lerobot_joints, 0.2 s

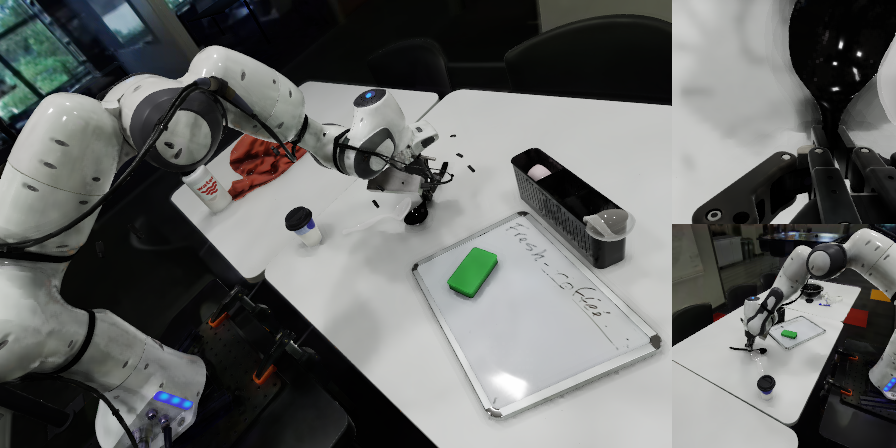R joints -9 63 6 -87 -7 158 -16, 715 -34 17, 17 4 -98, -24 97 0, 13. Camera 215 -632 684, 29 73 -62, 66 -62 -42
{"j1.pos": -9.4, "j2.pos": 62.7, "j3.pos": 5.9, "j4.pos": -87.3, "j5.pos": -7.1, "j6.pos": 158.4, "j7.pos": -16.1, "grip.pos": 14}

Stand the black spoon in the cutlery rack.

{"j1.pos": -9.4, "j2.pos": 62.6, "j3.pos": 5.7, "j4.pos": -87.1, "j5.pos": -7.0, "j6.pos": 157.6, "j7.pos": -16.2, "grip.pos": 0}
